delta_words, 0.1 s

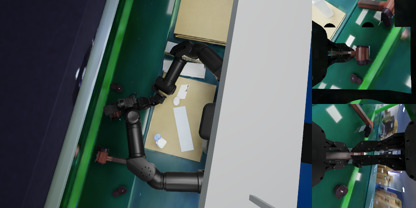R -206 1259 183, -87 42 -26, -29 0 96, 31. L -194 1192 179, -12 99 -2, -29 -1 96, 10. Camera 1308, 0 98 18, 100 0 0

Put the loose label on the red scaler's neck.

R close 31 L left 3 down 2 away 4 tipaway 0 close 4
